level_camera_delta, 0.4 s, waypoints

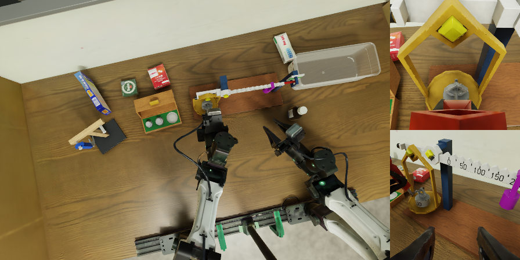R 249 740 79, -62 23 75, 77 0 64, 37. L 48 786 125, -10 48 87, 99 -1 12, 14. Camera 935, -1 100 9, 100 1 0

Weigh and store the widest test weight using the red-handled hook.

R500500500500500500499 L498498504500499502486
